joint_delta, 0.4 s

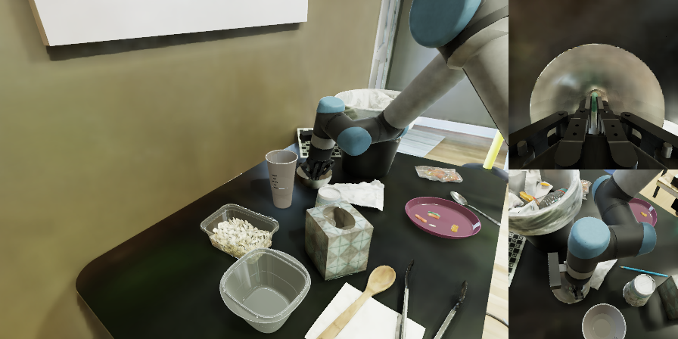R joints -205 -44 95 -154 -89 5, 696 -172 32, 20 -8 -98, -50 -87 -3, 6. Camera 207 598 553, 63 -62 -47, -71 -70 -4

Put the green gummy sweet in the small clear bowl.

R501500497500500501494
